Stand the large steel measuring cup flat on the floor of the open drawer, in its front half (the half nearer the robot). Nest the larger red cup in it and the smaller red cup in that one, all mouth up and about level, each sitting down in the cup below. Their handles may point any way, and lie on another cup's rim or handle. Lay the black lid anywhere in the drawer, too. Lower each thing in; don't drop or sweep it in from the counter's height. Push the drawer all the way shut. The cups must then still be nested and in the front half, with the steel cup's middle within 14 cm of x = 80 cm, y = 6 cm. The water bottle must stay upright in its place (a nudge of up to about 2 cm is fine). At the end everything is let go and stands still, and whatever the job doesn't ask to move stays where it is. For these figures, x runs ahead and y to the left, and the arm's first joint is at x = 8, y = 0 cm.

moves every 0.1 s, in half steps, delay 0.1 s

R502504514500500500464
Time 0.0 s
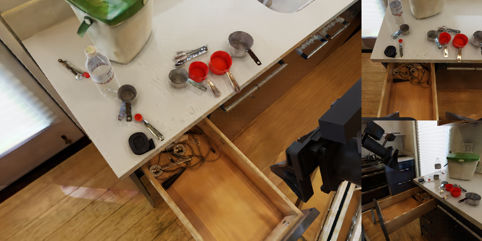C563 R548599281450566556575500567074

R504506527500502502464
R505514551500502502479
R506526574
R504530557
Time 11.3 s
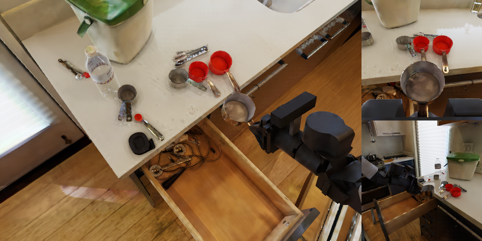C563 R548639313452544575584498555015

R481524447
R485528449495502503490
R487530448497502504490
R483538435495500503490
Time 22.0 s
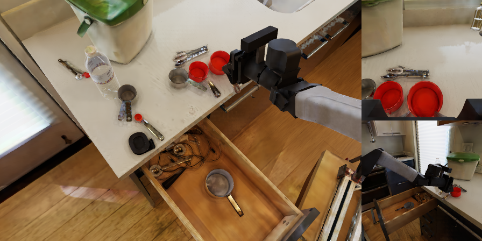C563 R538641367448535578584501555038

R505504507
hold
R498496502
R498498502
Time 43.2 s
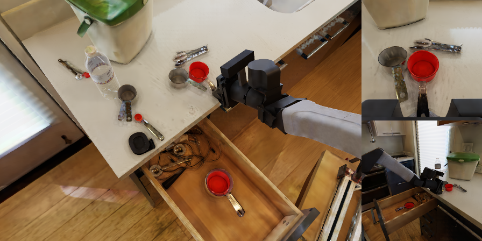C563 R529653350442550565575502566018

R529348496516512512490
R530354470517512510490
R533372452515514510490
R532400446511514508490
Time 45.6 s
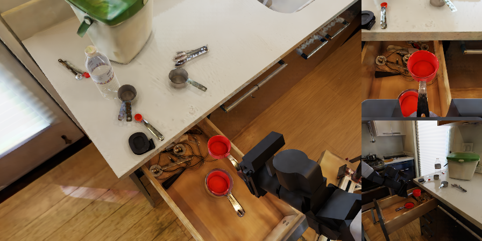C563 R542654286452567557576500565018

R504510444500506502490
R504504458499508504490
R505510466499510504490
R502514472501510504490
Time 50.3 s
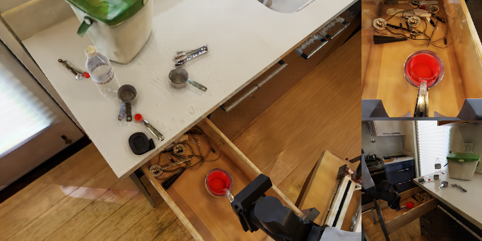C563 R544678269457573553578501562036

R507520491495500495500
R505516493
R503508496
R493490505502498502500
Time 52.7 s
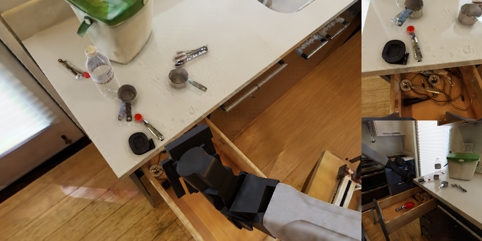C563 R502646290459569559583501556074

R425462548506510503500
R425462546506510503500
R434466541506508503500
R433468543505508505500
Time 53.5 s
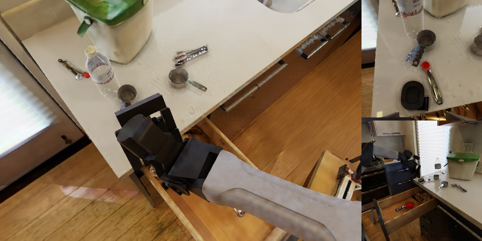C563 R481638302462567563586501551074

R458492528506506503500
R469506522506506503500
R479516517504504501500
R482522514
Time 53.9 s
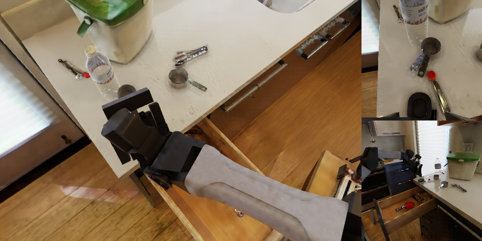C563 R474639306462566565587501549074

R486522512
R490516511
R493510507
R495510507
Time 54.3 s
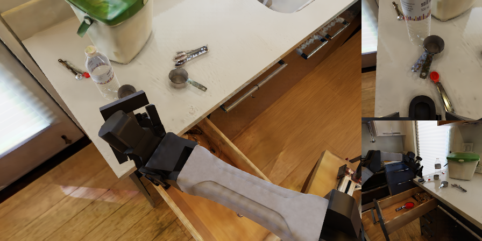C563 R473643306463566565587501549074

R495510507
R495516507504504501500
R497516506
R499516504
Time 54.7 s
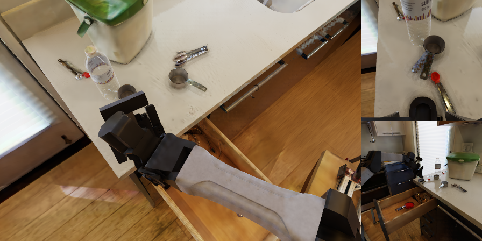C563 R472643307462565566587501549074

R502516502
R504518503
R504518503
R504516503
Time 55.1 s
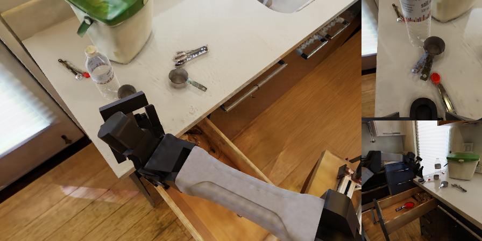C563 R472643307462565566588501548074

R504516501
R502512500
R500506498
hold
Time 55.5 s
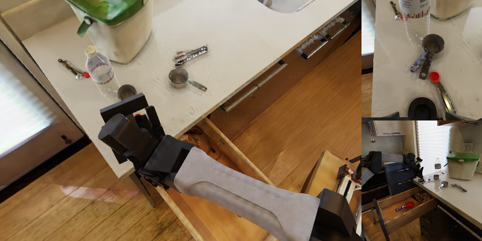C563 R472646307464565567588500547074

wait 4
R500494502
R497490504502498502500
R501494506
R507500507500500500500
R515506506
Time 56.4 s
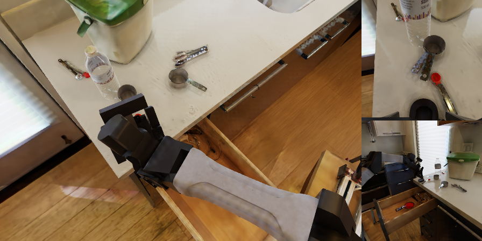C563 R472646308463564567588501548074

R511500506
R510498503
R505490505
R505488505
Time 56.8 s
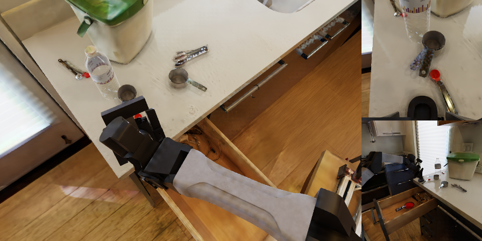C563 R473648307464566567588500548074

R505488505
R505488507
R503484506
R501480506
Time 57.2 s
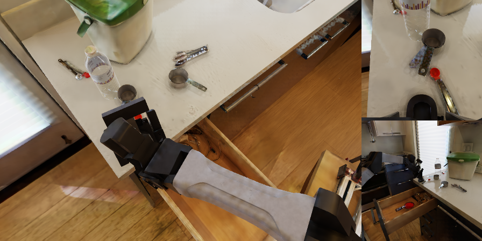C563 R473649307465566566588499547074

R501480506
R499480506
R499482504
R498482502
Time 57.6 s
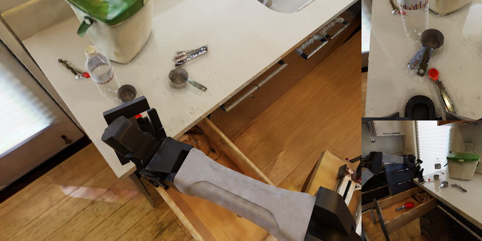C563 R474649308465566566588499547074

R496482499
R496482499
R498486500
R498492500
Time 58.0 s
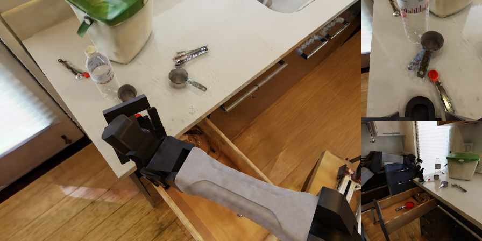C563 R473647308464566566588500548074

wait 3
R499512496498502500500
R497522492496502499500
R497530492494502497500
R499536492494504497500
R497540492494504497500
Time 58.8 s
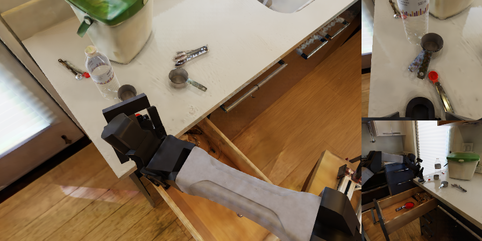C563 R473646308464566566588500548074

R495542493494504499500
R497548492494504497500
R497554492492504497500
R499556492493504495500
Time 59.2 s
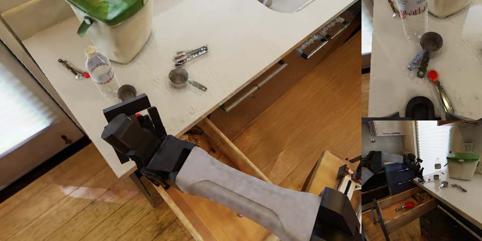C563 R473646308464566566588501547074

R499558492493504495500
R499560492493502495500
R499558492495502495500
R499560492495502493500
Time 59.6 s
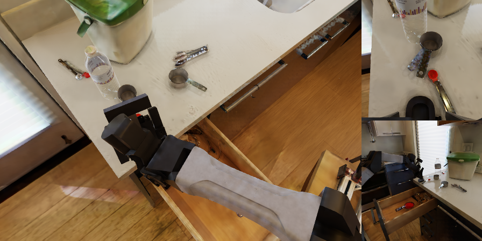C563 R473646308464566566589501546074

R499560492493502493500
R501560492493502493500
R499560492493502493500
R501554492495502495500
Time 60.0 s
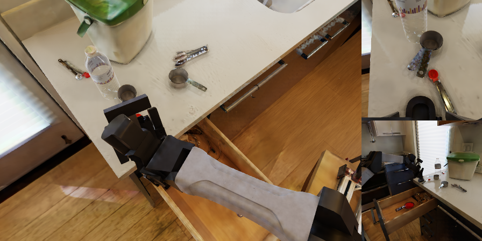C563 R473648308465567566589501546074

R501534494
R500510498
hold
hold
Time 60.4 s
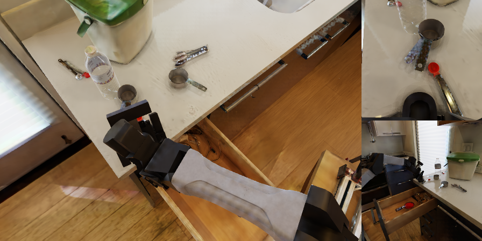C563 R474654307467569565589501545074

R500502500500500500460
R500502500500500498460
R500502500500500498460
R500502500500500498460
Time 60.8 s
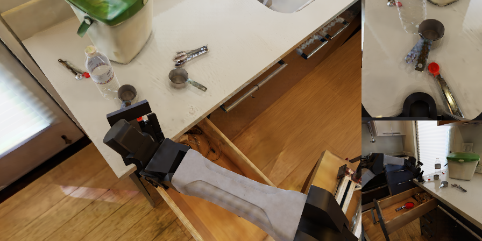C563 R474654307467569565589501545060

R500502500500500500460
R500502500500500498460
R497470504504498501490
R495436507510494503490
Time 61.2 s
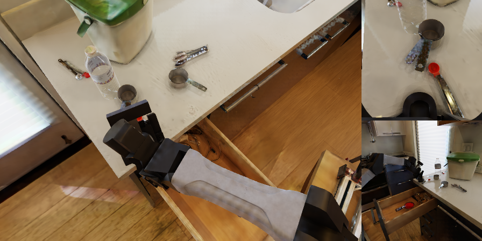C563 R474654307467569565589501545060

R496418501511492506490
R494400497511490506490
R503382480511482508490
R511366465509474509490
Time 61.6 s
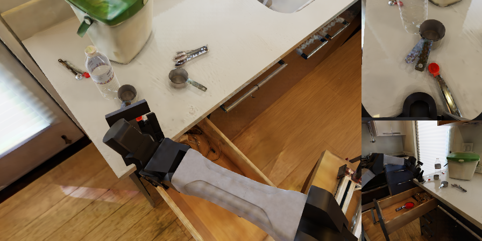C563 R474653307467569564588498547060

R524370455509466511490
R533386452508458513490
R545424450505452509490
R554456449504448503490
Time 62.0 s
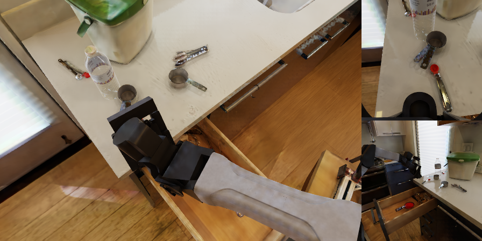C563 R479640299452565559579501562060

R557480455502446500490
R560486464502446500490
R557494470502446502490
R551500469502446502490
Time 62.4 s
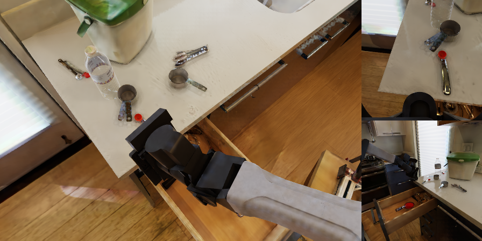C563 R488644293443568547564501577060

R547510468502444502490
R545520466502444500490
R530500476503458505490
R527502480503458505490
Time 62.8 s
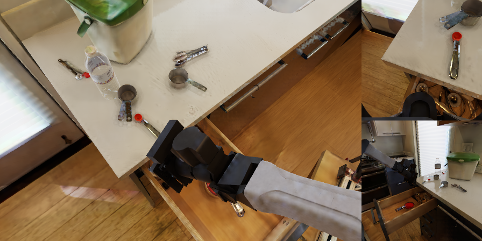C563 R497655288436572528543503590060

R527508482505456505490
R526506485503462505490
R530524484504460501490
R531538482504458501490
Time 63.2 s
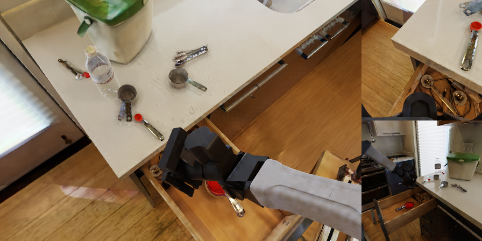C563 R500659287432571517527503596060

R531542480502462498490
R536564477499460494490
R536572475501458494490
R534564474501460496490
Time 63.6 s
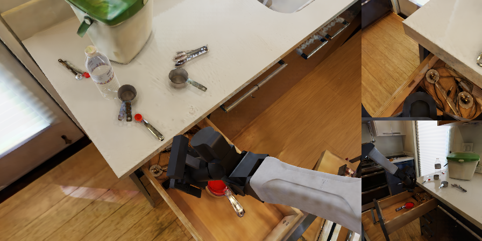C563 R504667285432573505509502600060

R534568474501462496490
R527564478502464498490
R525562479502468498490
R520546485502474500490
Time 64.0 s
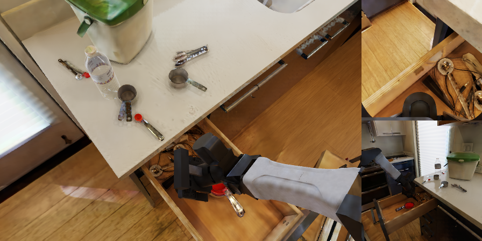C563 R508680281435576493493504600060

R513532492502480502490
R506522499503486505490
R504518503503488505490
R501514504503490505490
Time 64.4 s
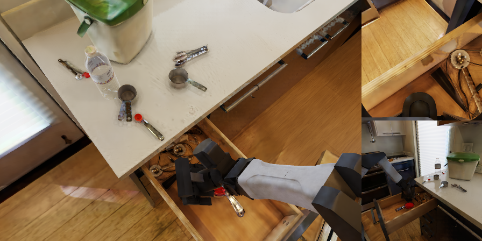C563 R510686279437577487486505599060

R499508508505492507490
R494498511505494507490
R494496513505496507490
R494498513503496506490
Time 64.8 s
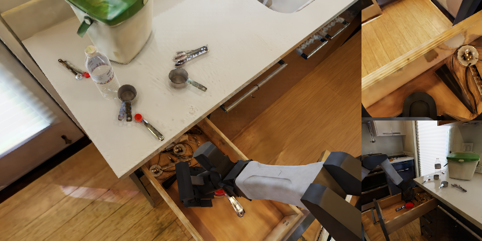C563 R511690278438577486483505598060

R494502513503496506490
R494498515505496507490
R496496514505498507490
R500496512503498505490
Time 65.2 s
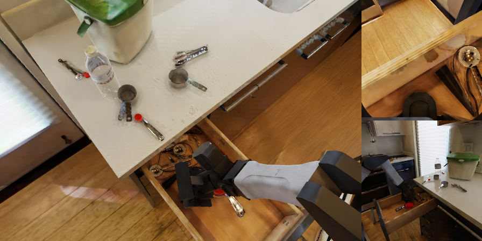C563 R510691279437576485482504598060

R503496510
R503496510
R503496510
R501496508
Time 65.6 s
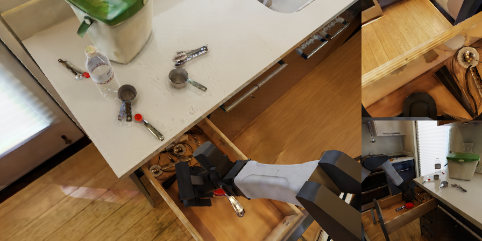C563 R510691279436576485481504598060

R501496506
R499496504
R498496502
R498496500
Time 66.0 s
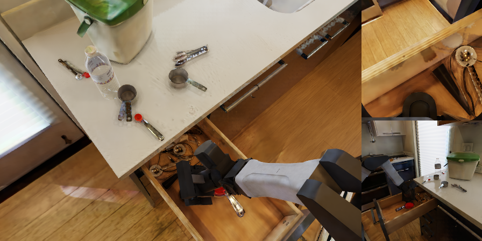C563 R511691280436576485481503598060

R498496500
R498496498
hold
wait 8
R500498498500500500515
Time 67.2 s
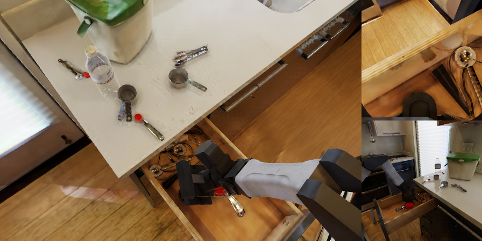C563 R510691280436575486481503598060

R500498498500500500515
R500498498500500500514
hold
hold
